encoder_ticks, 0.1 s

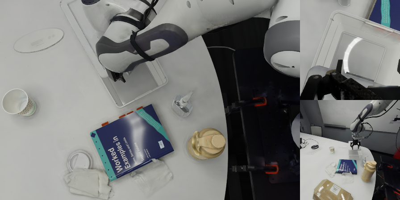R joints -34 43 6 -99 3 126 15, 527 -250 162, -19 26 -95, 74 67 4, 88. Camera 504 61 1130, -2 -21 -98, -99 10 0
1663,2533,2116,918,2084,3478,2219,88

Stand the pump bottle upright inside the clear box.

1650,2409,2143,763,2056,3537,2094,88
